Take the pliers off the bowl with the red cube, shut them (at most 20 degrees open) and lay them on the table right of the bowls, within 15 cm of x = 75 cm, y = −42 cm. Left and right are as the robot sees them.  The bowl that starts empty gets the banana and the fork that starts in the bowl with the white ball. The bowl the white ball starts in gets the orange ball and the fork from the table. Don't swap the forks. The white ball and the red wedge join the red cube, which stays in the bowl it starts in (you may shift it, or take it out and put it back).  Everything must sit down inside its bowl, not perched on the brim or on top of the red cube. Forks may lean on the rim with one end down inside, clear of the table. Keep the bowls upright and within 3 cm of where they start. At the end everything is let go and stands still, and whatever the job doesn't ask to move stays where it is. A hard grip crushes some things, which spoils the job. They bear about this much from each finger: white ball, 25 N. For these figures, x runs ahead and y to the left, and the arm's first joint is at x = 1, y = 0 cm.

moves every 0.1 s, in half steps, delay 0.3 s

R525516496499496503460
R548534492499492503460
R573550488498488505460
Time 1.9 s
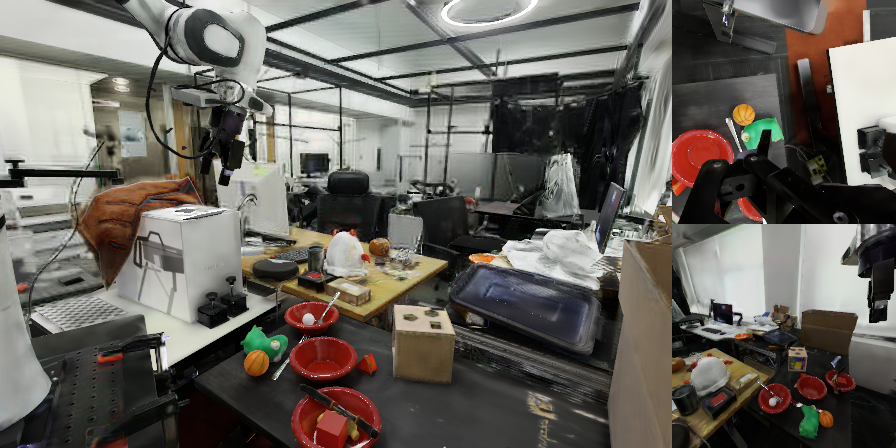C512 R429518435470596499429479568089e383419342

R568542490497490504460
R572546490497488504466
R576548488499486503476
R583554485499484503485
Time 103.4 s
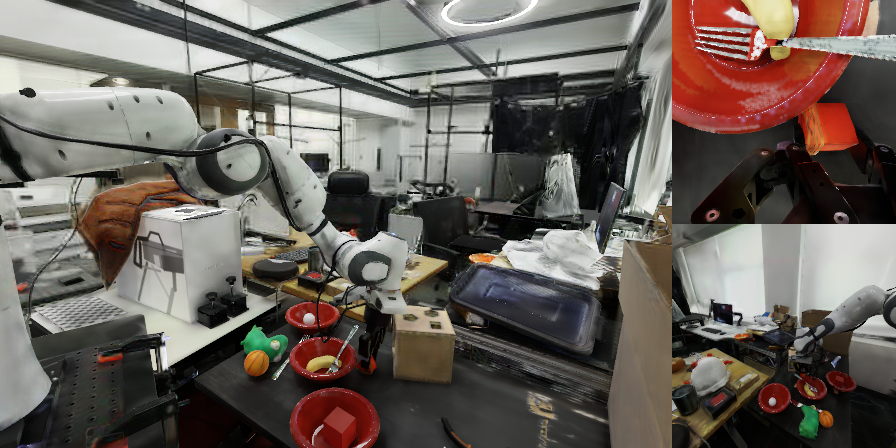C512 R524637442485599496551511585041e448505393

R488360491497498506490
R481362485495498507490
R479364482493496508490
R485364485493496508490
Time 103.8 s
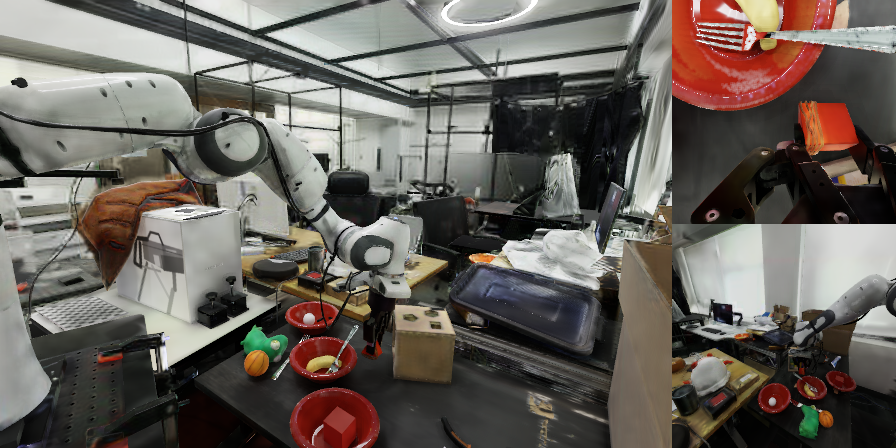C512 R527626445488599498552508585041e448498393

R491360491491496509490
R488394486491496509490
R484430484492496507490
R482462480491496505490
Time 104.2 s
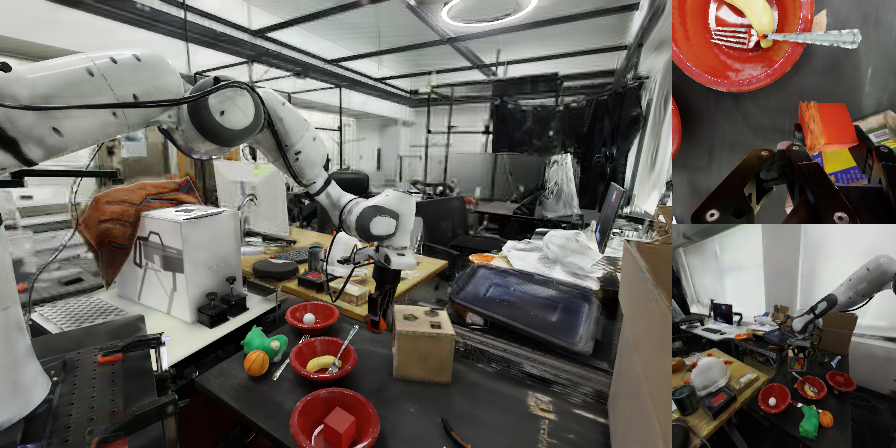C512 R530609446487599499552508585041e447487393

R479482477491496505490
R478488476491496505490
R479486477491496505490
R482484480493496504490
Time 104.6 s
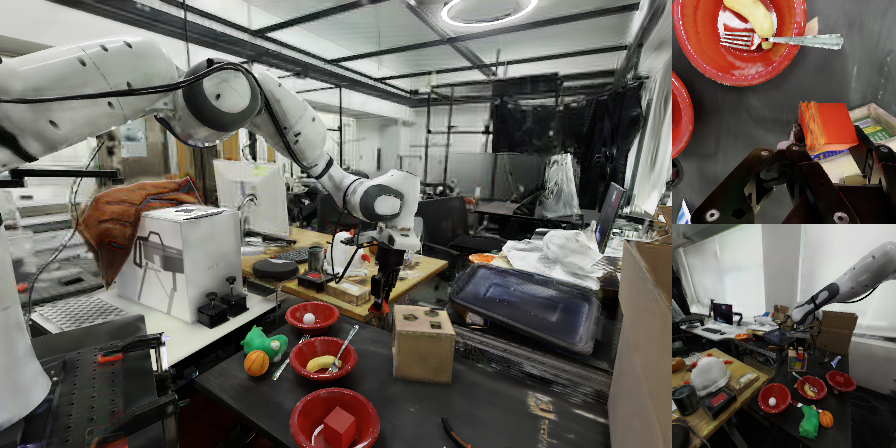C512 R531599448486599499552508585041e446483392

R486484487495498503490
R491484491
R495490496
R497496499
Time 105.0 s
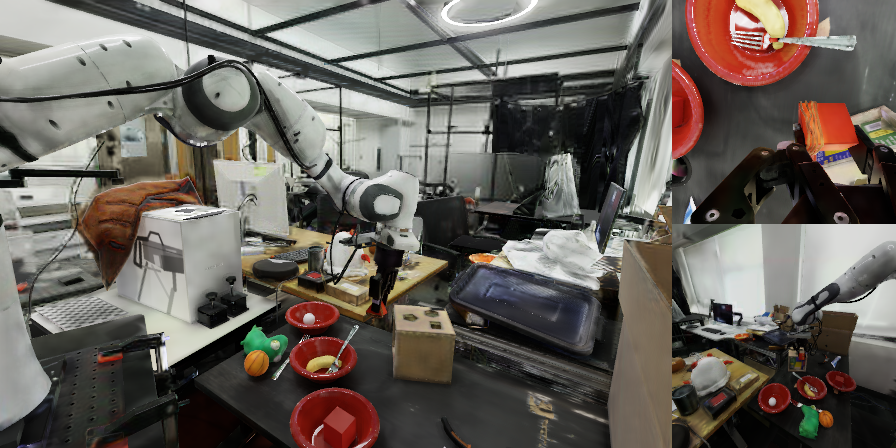C512 R529599445485599496550512586041e446482392

hold
R500504500
R503504501
R504504503
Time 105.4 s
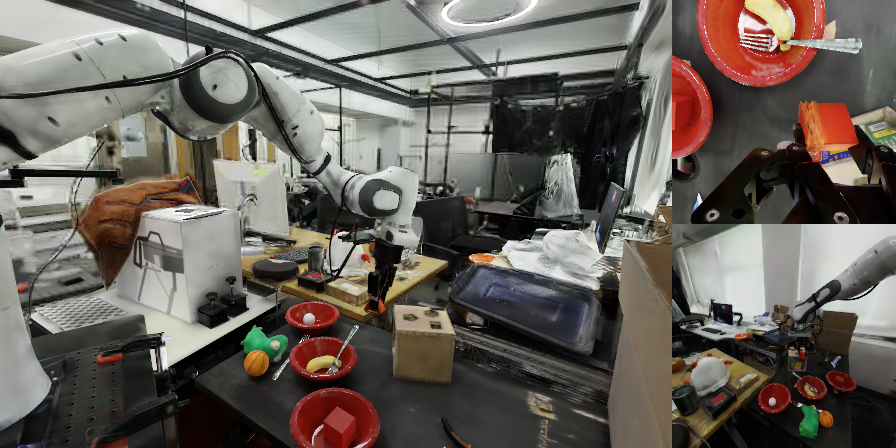C512 R528597444484599495550513586041e445480392

R505502504
R505502504
R505502504
R505502504
R505502504
R486512483505502502490
R469522460510504506490
R451530440514506508490
R449524444515506510490
R441518441520506512490
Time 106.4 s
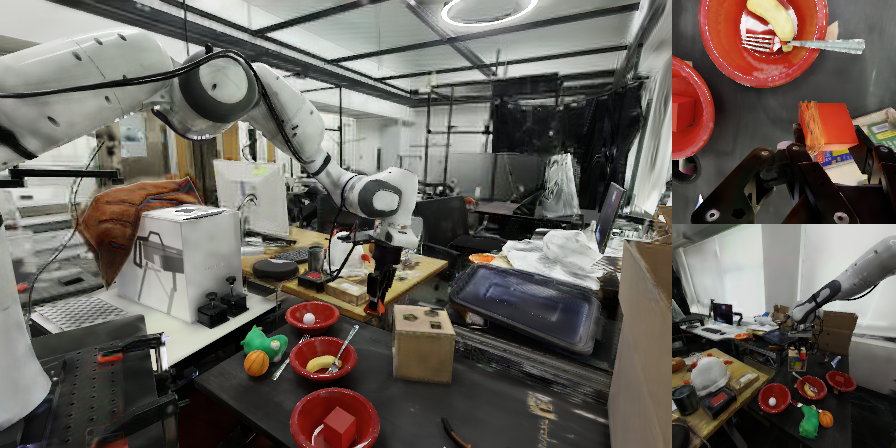C512 R527598443484598494550513585041e445479392

R434514442523506513490
R428516439524506514490
R437510450522504511490
R438510449522504511490
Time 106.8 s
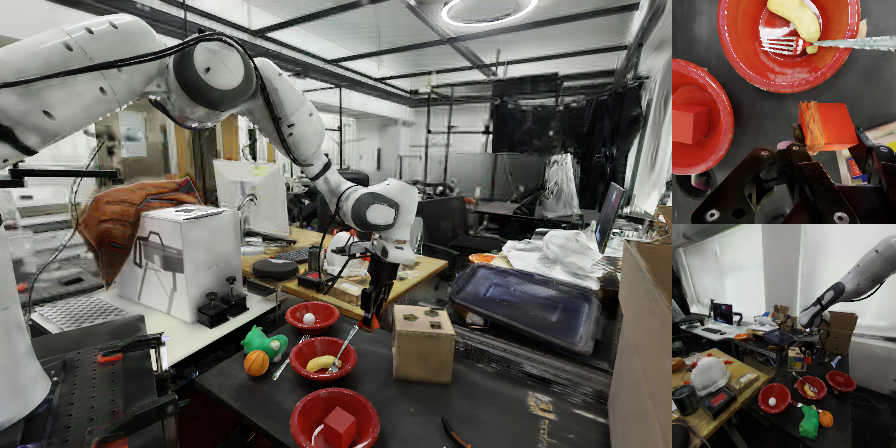C512 R521605433479598498553513584041e445474389

R437510448524506510490
R434512442525508512490
R433514436525508512490
R434516433526508511490
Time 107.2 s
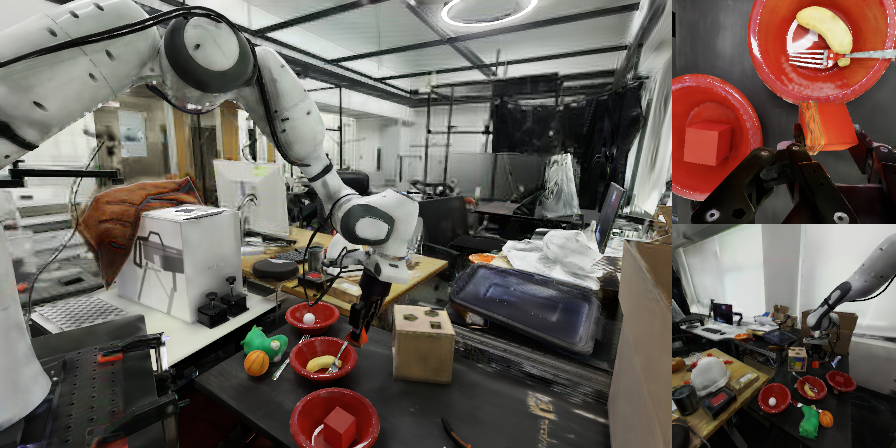C512 R514608425474597504555511583041e446469385

R437514434525508509490
R438514436525508509490
R438514436524510510490
R441512439524510510490
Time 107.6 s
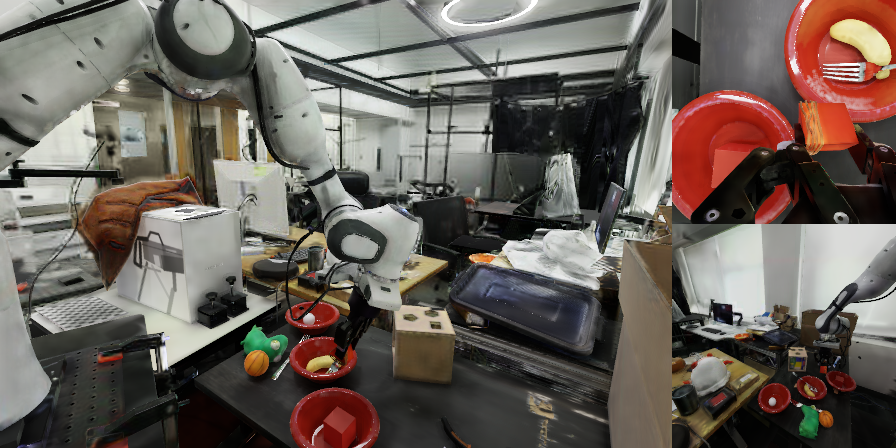C512 R505613415468594513557508582041e448465379

R447512436525510509490
R450510434527510508490
R464506447523510505490
R493516470517508502490
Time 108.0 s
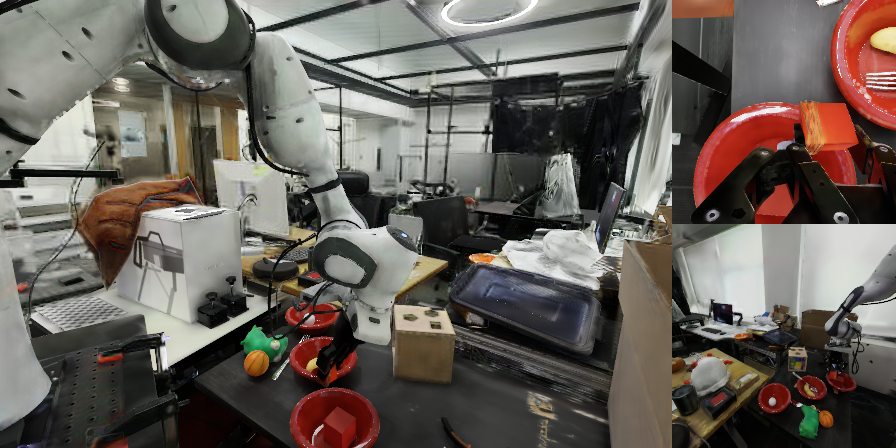C512 R494617402461589523560506580041e452463370

R514524492513506500490
R526530511510504497490
R525538516510502497490
R524542514508502498490
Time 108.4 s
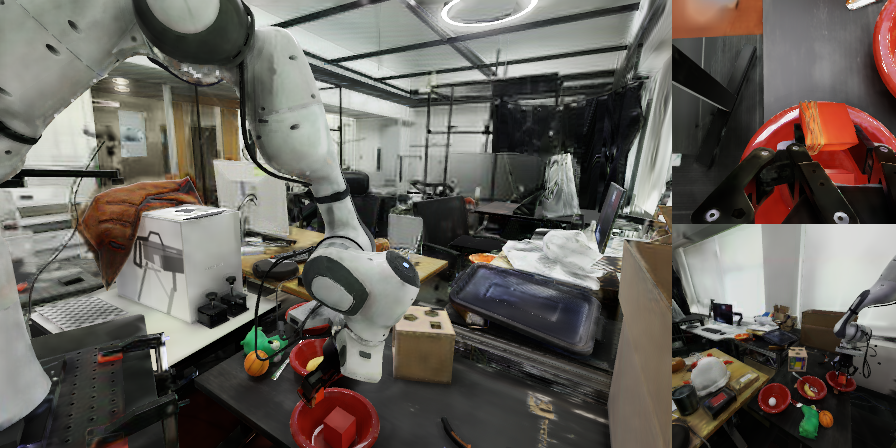C512 R490620393458586530562503578041e454463364

R522542511507502496490
R523540508507504496490
R523536508509504495490
R523534508509504495490
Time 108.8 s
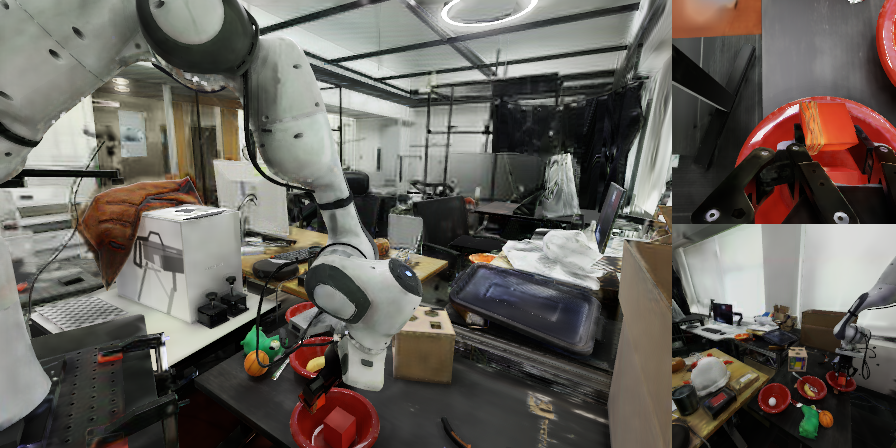C512 R490623393458586530562503578041e456466363

R523532505509504495490
R524530507509504495490
R523524508509504495490
R522518511509504495490
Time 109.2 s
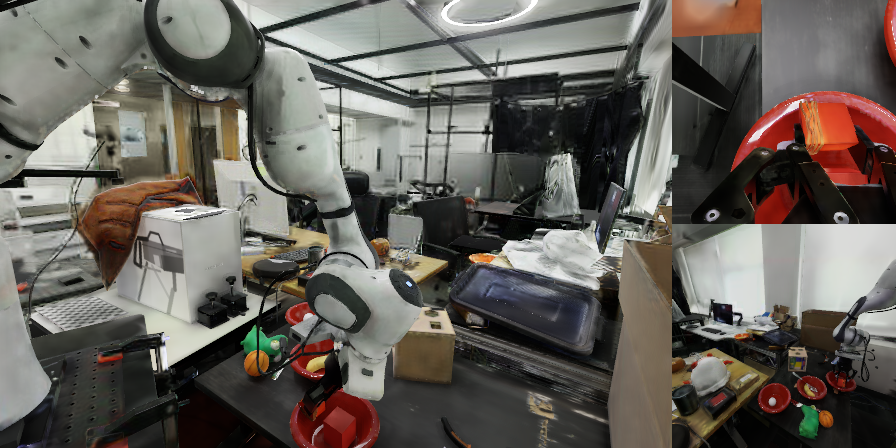C512 R491627393458586530562504578041e457469363

R520514512509504495490
R520512512509504495490
R520512512509504495490
R516510509507502496490
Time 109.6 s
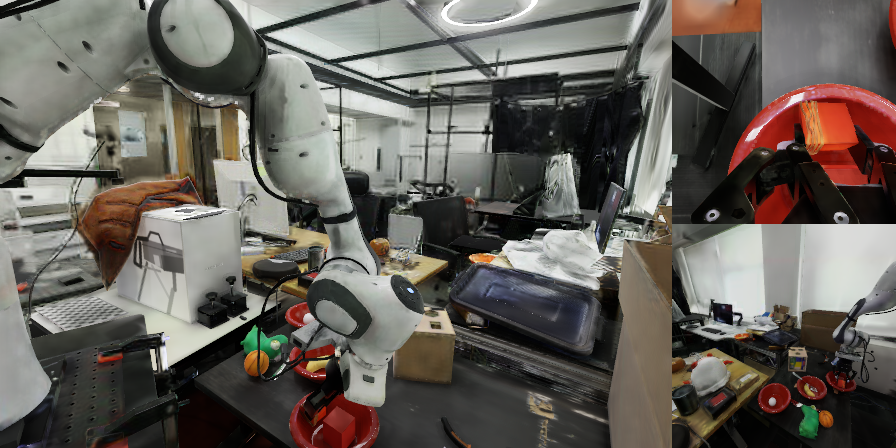C512 R491629392458585530562503578041e458471363

R512508505
R505506502
hold
hold
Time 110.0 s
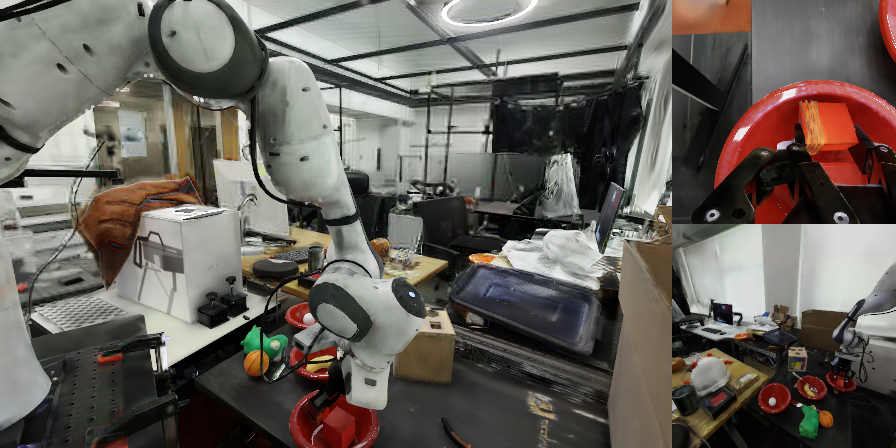C512 R493630394460585534563500577041e459472362

hold
R498496501
hold
hold
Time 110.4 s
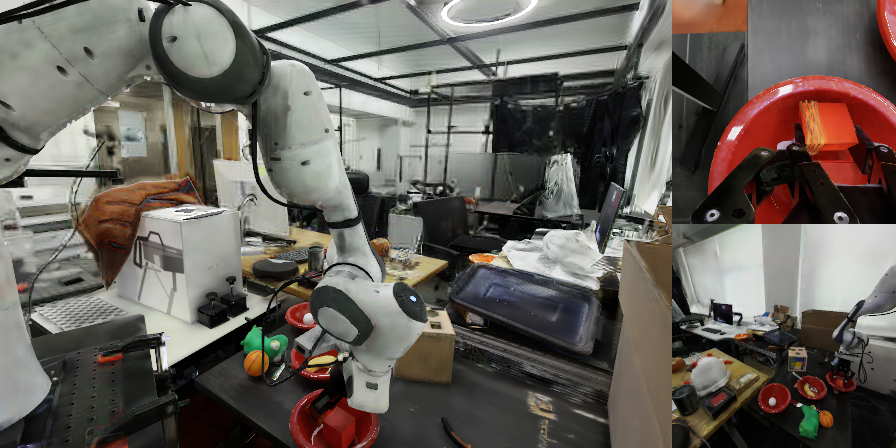C512 R494630394460585534563499577041e459473361

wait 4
R499496498498500501514
R499496498498500501510
R497496499498500501510
hold
hold
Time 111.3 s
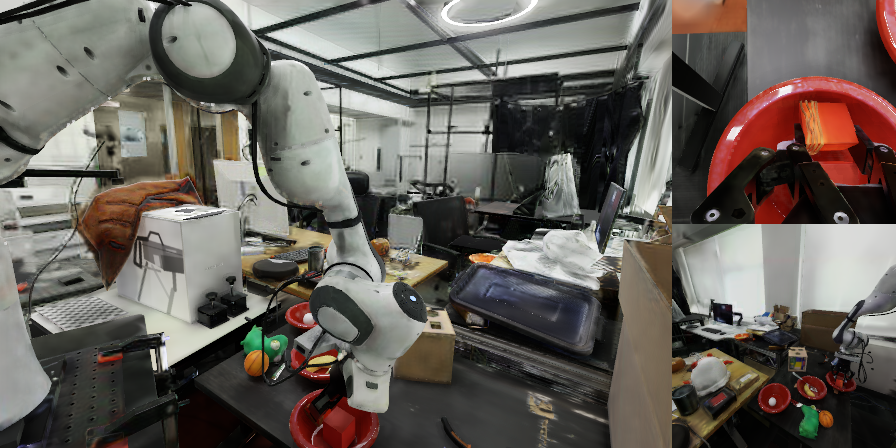C512 R494630394460585534563499577044e459473362

hold
R498498496
R498498496
R497500495
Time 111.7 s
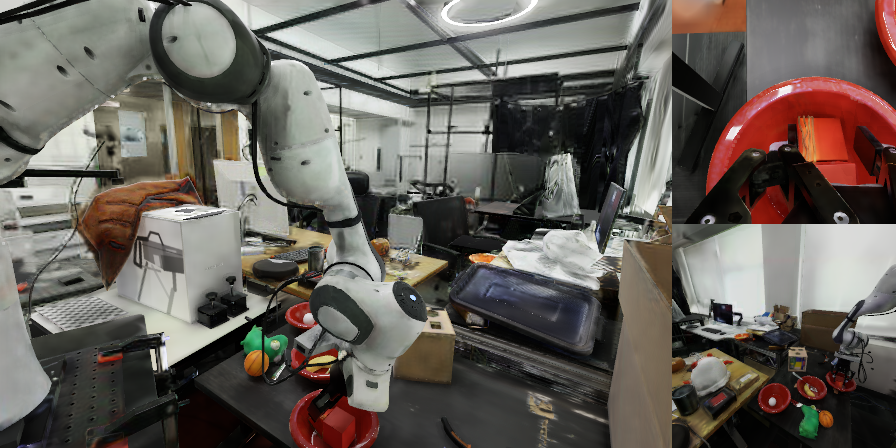C512 R494630394460585534563499577051e459473362

R496500497
R496498497
R500476484
R504452470
R521428484501494497500
R533410502503488496500
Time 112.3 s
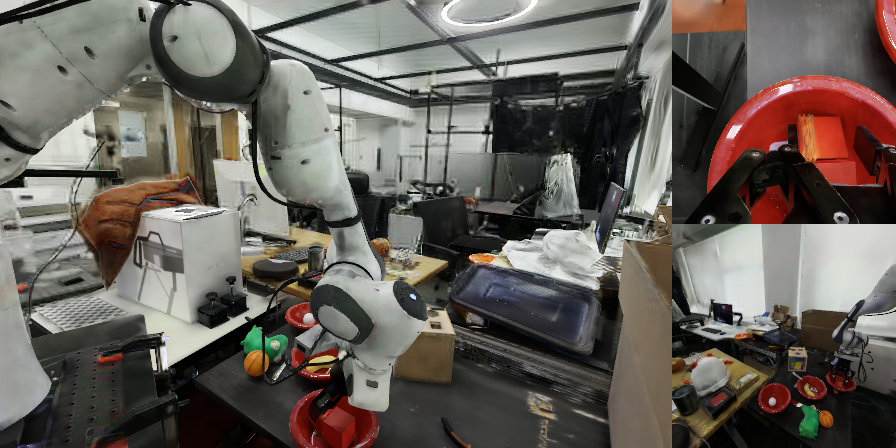C512 R494630394460585534564499577051e459472362

R524424539505478493500
R510448568504472491500
R497474586503468489500
R485494597505464488500
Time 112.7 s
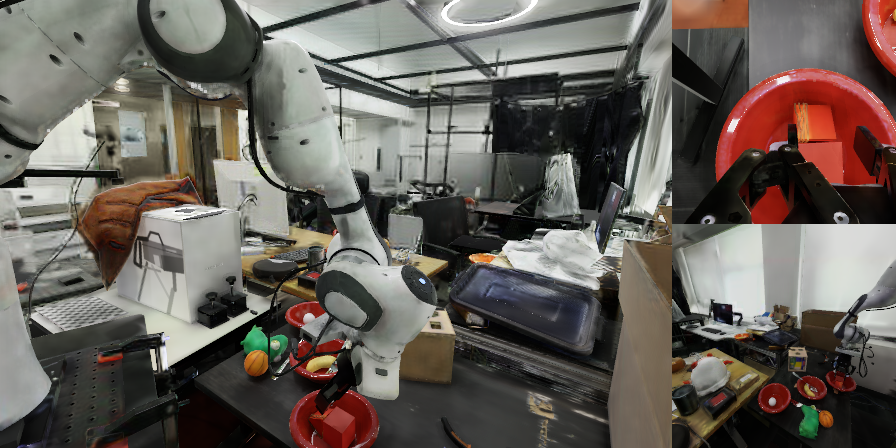C512 R499620393461586533561497579051e456467362

R486504599506464485500
R493508592507464483500
R500510591508464482505
R503510589508462482505
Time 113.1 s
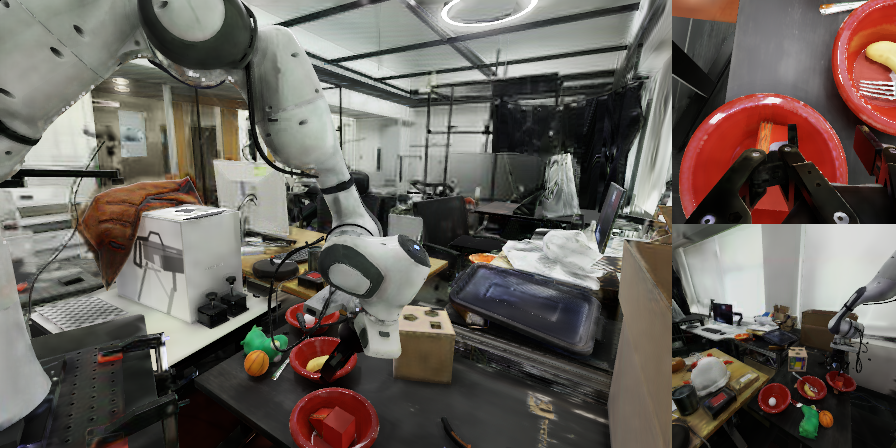C512 R497616405461587529550494586051e453464366

R506512590508462482500
R507514592508462482500
R507518596510462481500
R506522595510464481500
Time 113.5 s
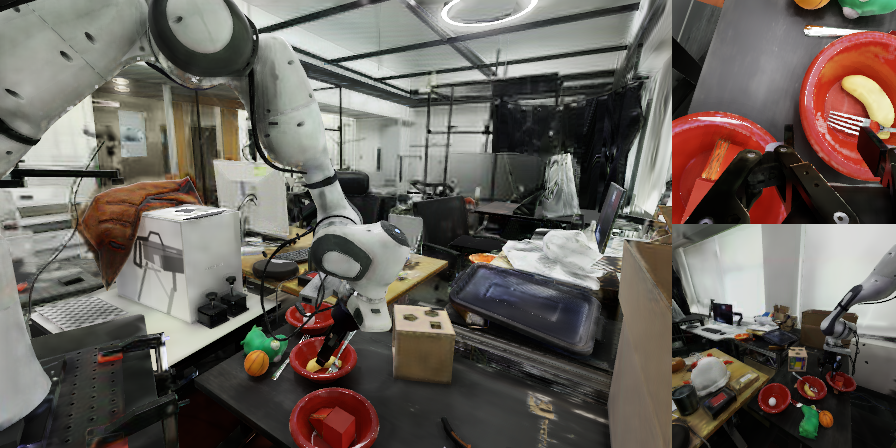C512 R494615419462589525535489593056e451464373

R507524596510464481500
R506526599510462481500
R508524598508464482500
R509524600510462481500
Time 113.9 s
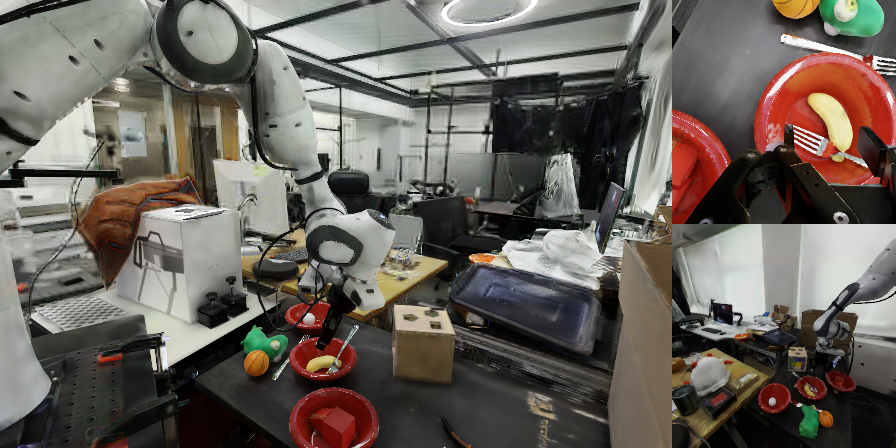C512 R492613432465591521518484597056e448464378

R510524602510462481500
R509524600511464483500
R510524602511464483500
R510526602511462483500
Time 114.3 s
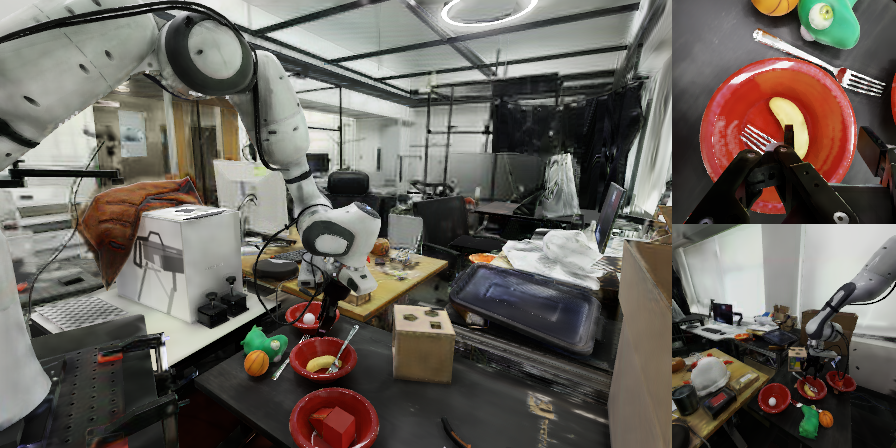C512 R490613446469593518500481598056e446467384

R510526602509464484500
R509526604511464483500
R510526606511462483500
R509526604511464483500
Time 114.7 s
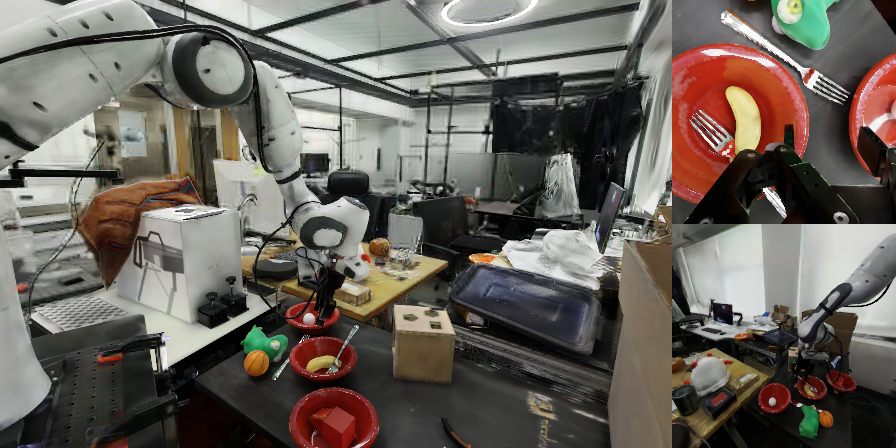C512 R488613462473595516480478596056e443471391

R509526604509464484500
R510526602509464484500
R510526595508466486500
R512526573508472489500
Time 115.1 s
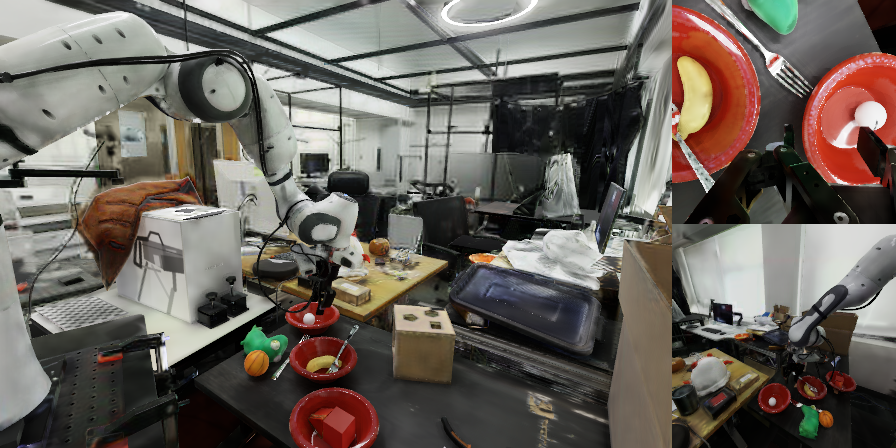C512 R486613476478596515463478590056e440476397

R512528560507474492500
R511526546505478493500
R510526540503478494500
R508524536503480494500
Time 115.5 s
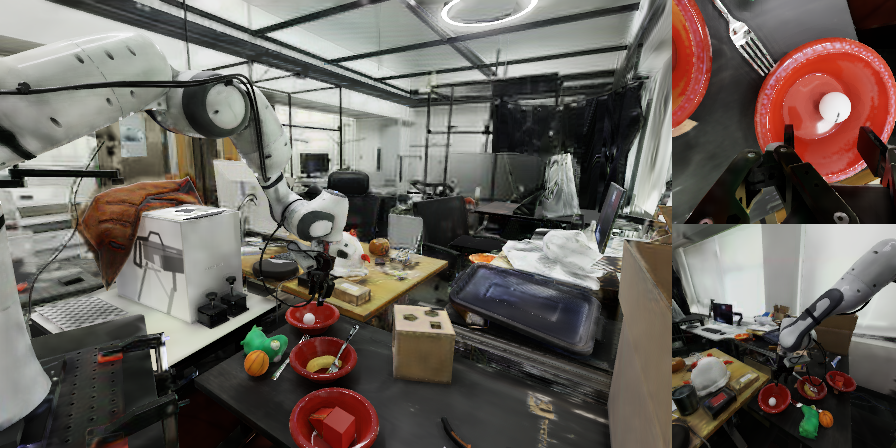C512 R485613487482597515451478585056e437481401

R508522532503482496500
R508522527503486496500
R510522522503486496500
R509522520501486497500
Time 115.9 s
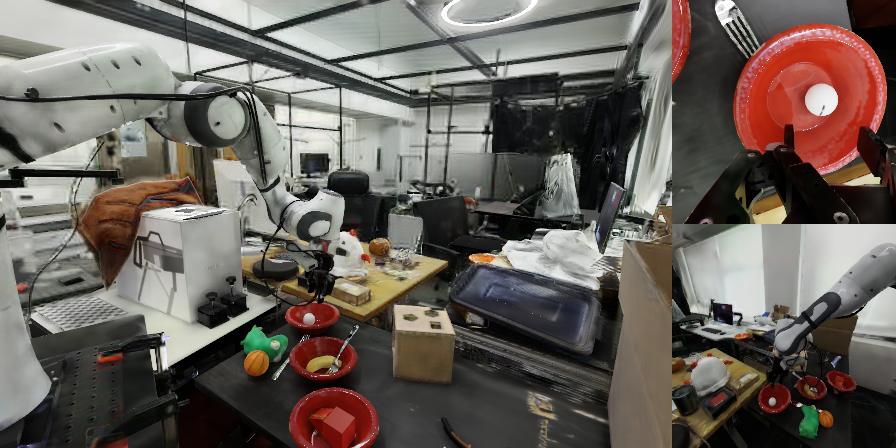C512 R484614493485598515444479580056e436484403

R509522520501486497500
R511522517502488499500
R512522509502490499500
R514522504502492499500
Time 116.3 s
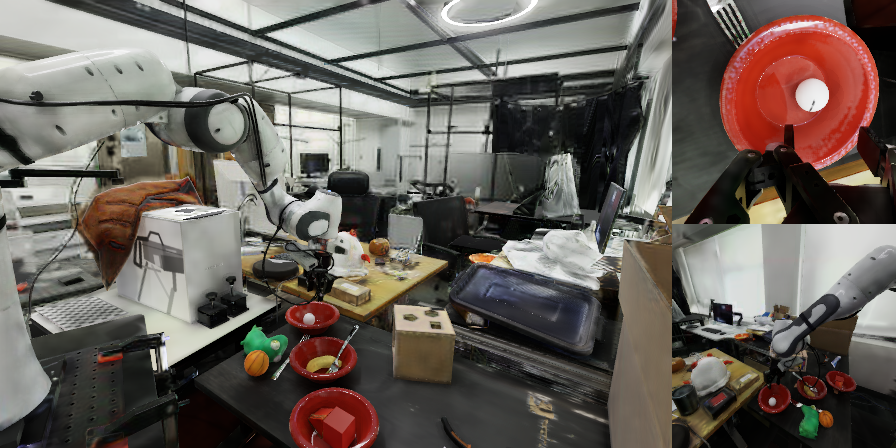C512 R484614496486598516440479577056e435486404

R512520500500494500500
R512520500
R512518500
R512518500
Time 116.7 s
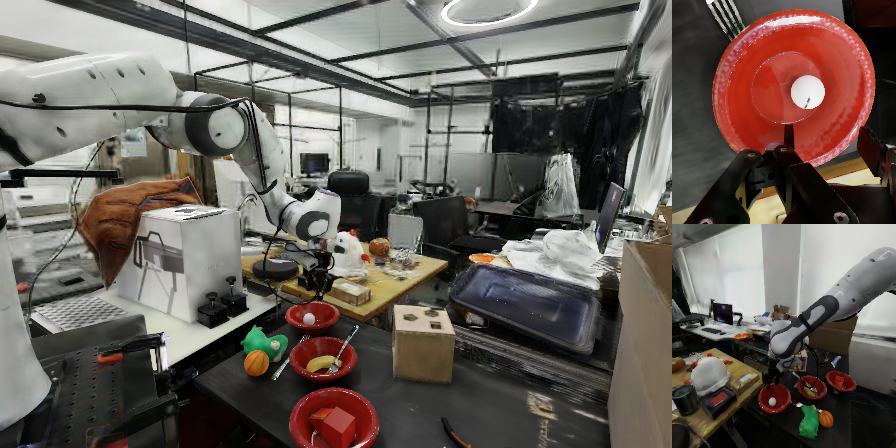C512 R484615498486598516439479576056e435488405

R510512501
R509506500
R504500500
R501496502
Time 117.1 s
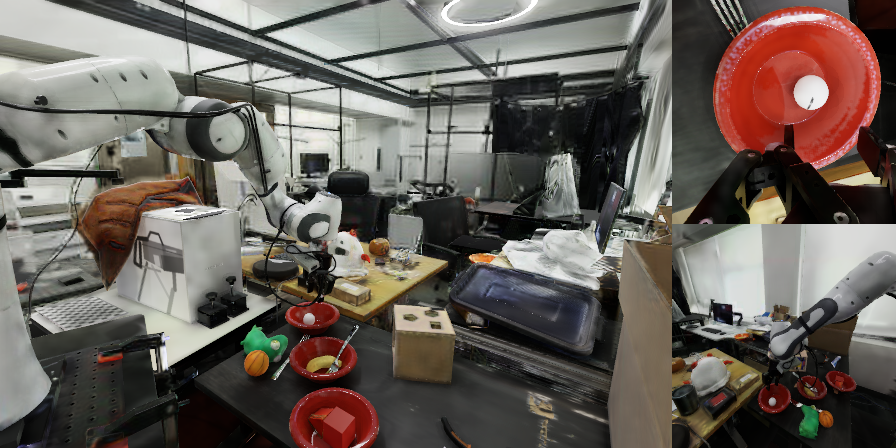C512 R484617498486598515437480575056e435490405

R496494502
R494496501
R496498500
R496498497
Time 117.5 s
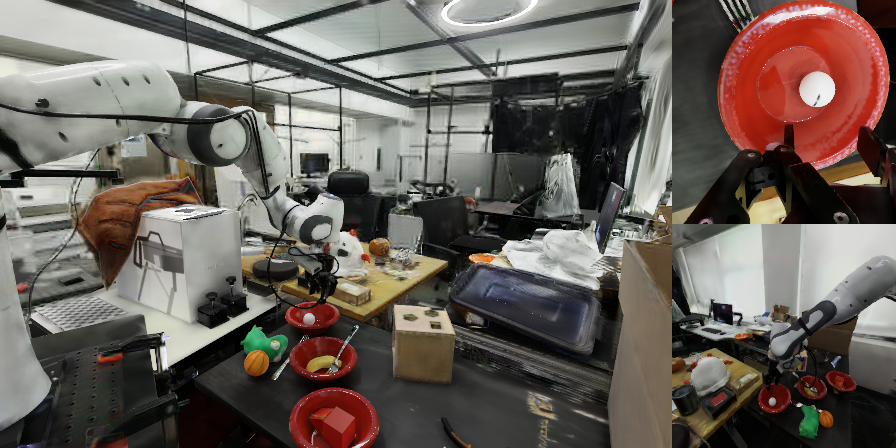C512 R486618498486598515437480575056e436492405

R498498496
R498498496
R498498496
R498498496
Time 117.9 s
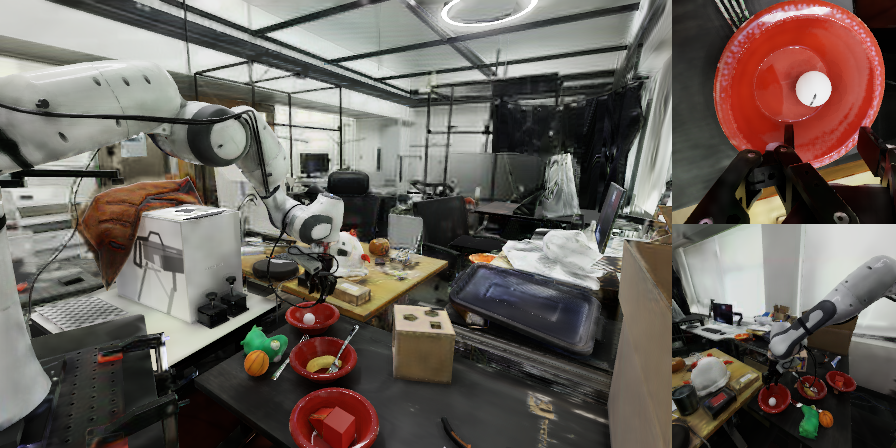C512 R485617498486598515437479574056e436492405

R488528500
R478556501
R474570503
R475588509
R484596520
R492590523505502493500
R494584522505502493500
R502558520505502493500
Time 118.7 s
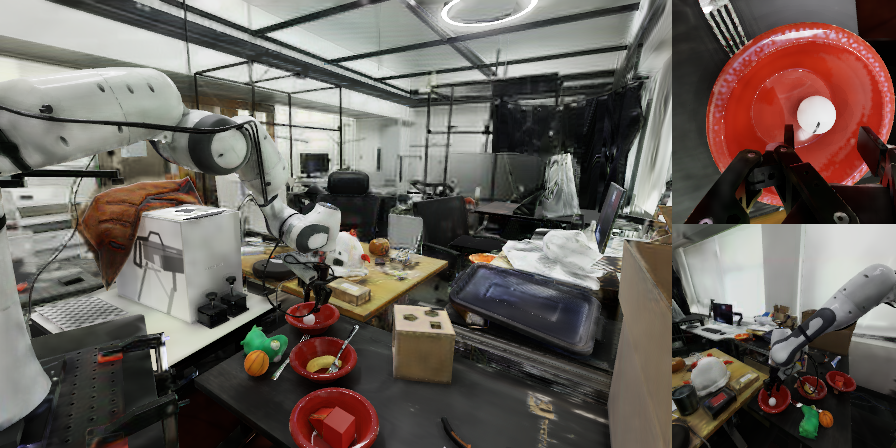C512 R480626496483598513437479575056e435496405

R507534521505502493500
R512514523505502493500
R512504523505502493500
R510502522505502493500
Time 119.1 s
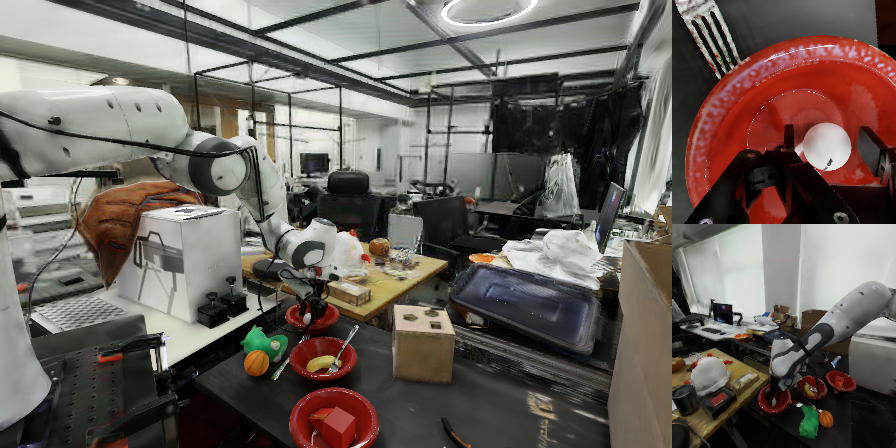C512 R478637496482598513437479574056e435505406

R508506519503502494500
R505508513503502494483
R504510507502502495483
R504508503501502497487
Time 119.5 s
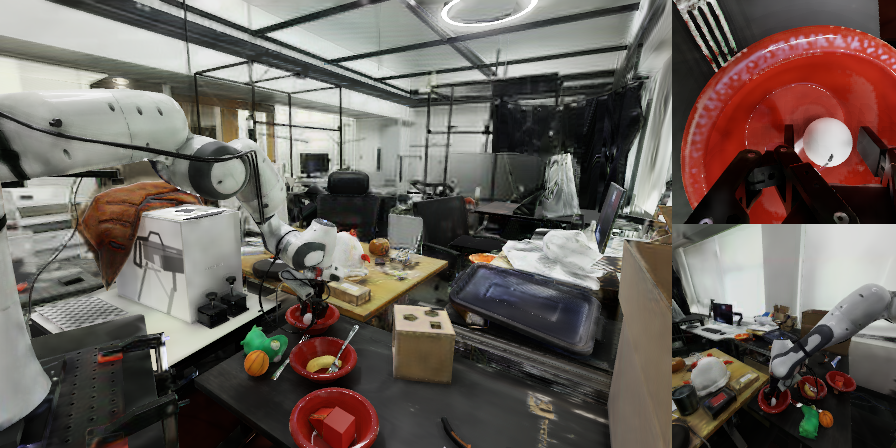C512 R479637498484598515437478574056e434507406

R506504499
R505502497
R504500495
R500500496
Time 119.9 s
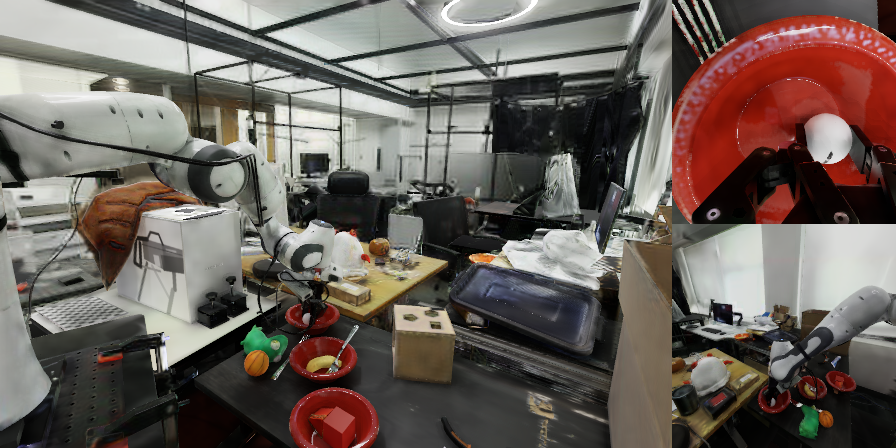C512 R478638499485598516436478574039e434508407

R498500496
hold
hold
hold
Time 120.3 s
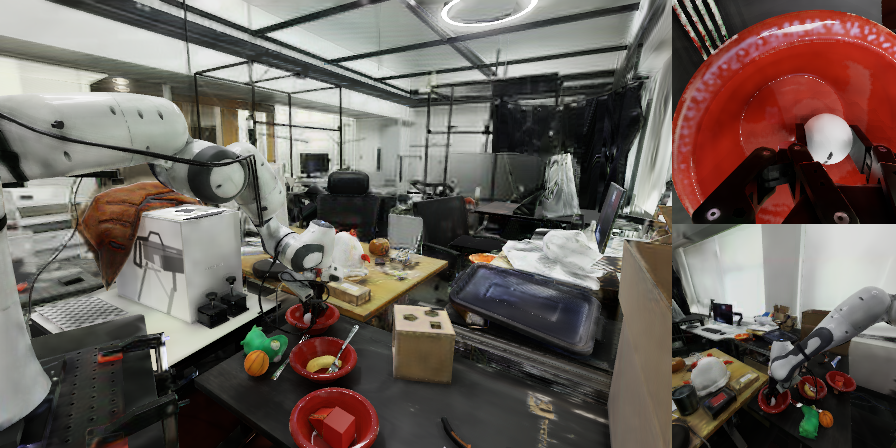C512 R479638499486598516437479574039e434506407

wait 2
R492472489
R487444480
R478414464
R470386448497500499500
R452376417
R436376387494500501500
R441404396
R444410385494500501500
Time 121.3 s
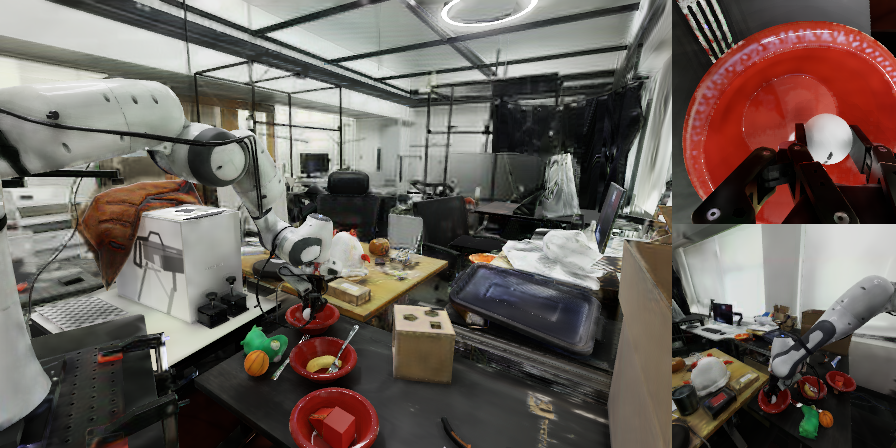C512 R479631497488598516436480574039e434498406

R451412381
R460428406
R467442431
R474458460
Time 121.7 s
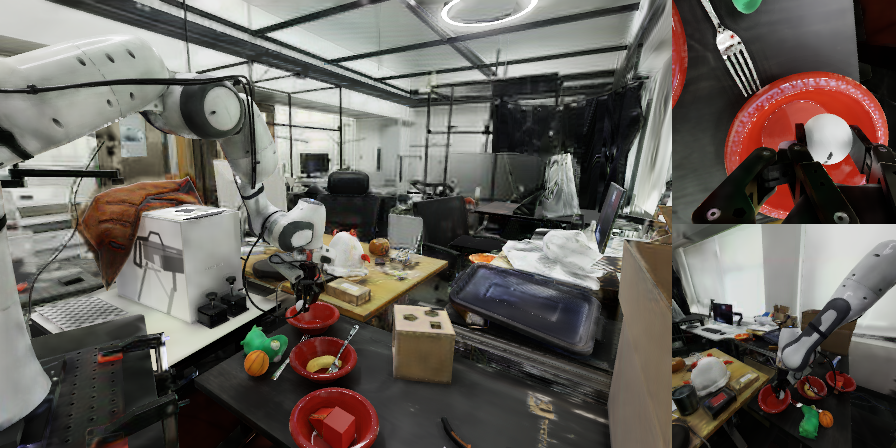C512 R474620486489599513436483575039e433479403

R478470480
R479476491
R482478496
R485480497
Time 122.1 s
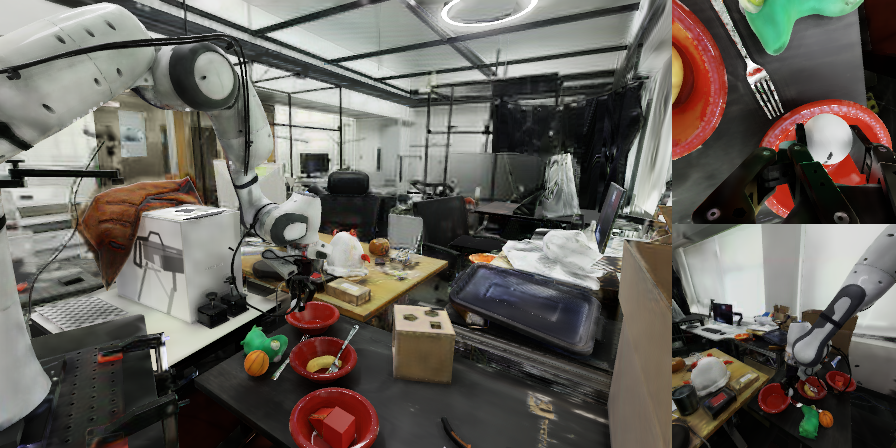C512 R472614477489599511437484576039e433469400

R488482500
R494488501
R498496501
hold
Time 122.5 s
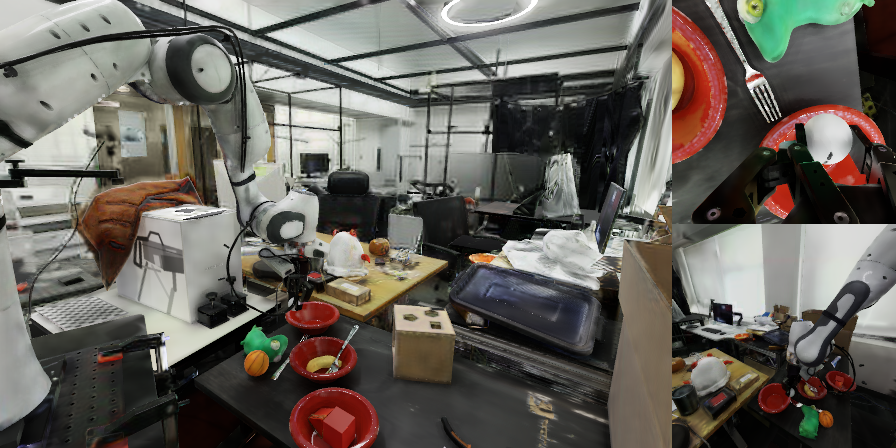C512 R470613476489599512437483576039e432466399

R503506501
R502506504
R502506504
R502506504
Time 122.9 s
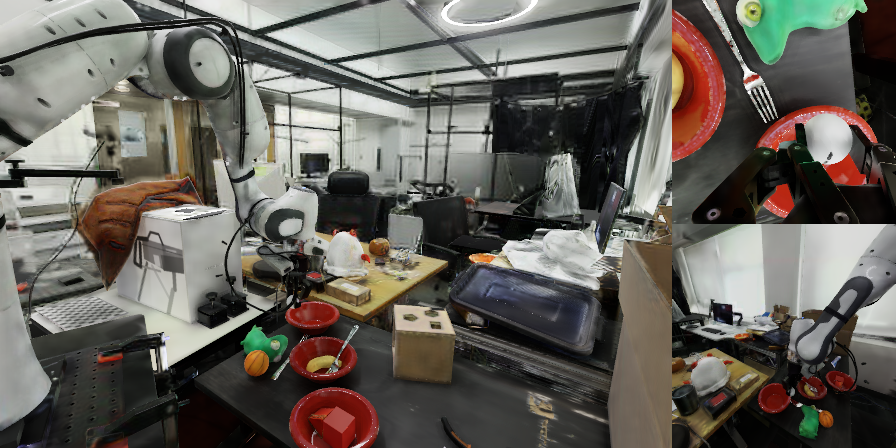C512 R469611475488598513436482575039e432465398

R502506504
R502506504
R502506504
R502506504
R500502475499500498500
R497498445
R494494417496500497500
R491486416
R490478407
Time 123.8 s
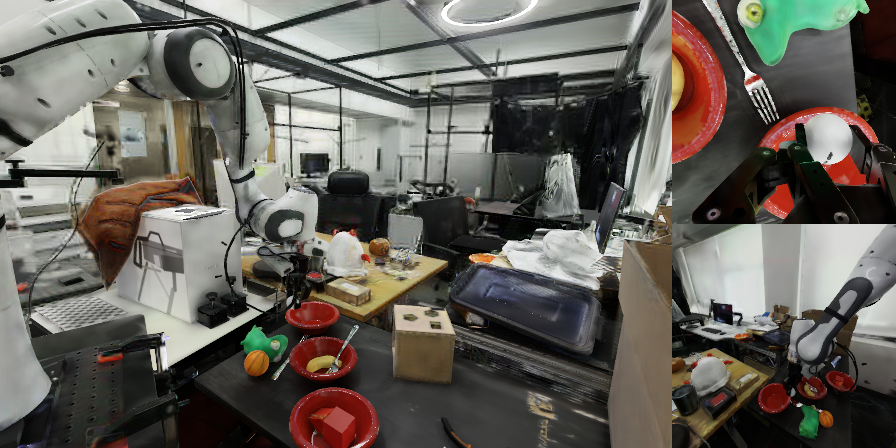C512 R469612474488598513436483575039e432464397

R492474402496500497500
R492474393495500496500
R490476407
R492476406
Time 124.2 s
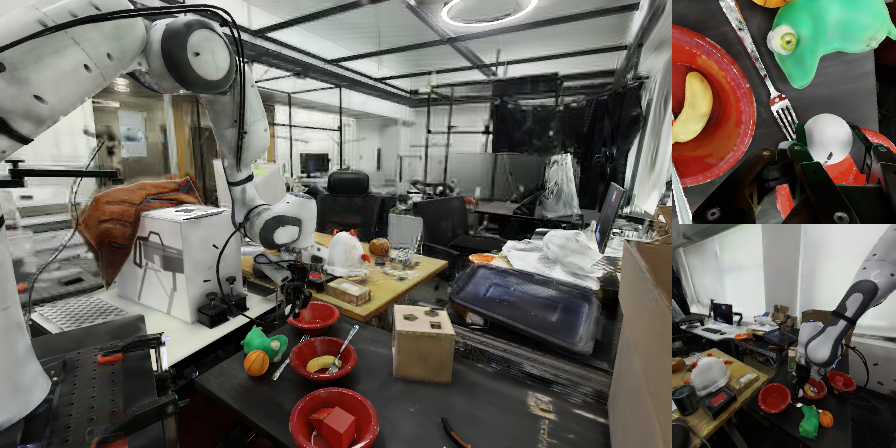C512 R469614464489599512436484575039e434462395

R497476402496498497500
R502476394
R501476418
R500476416496498497500
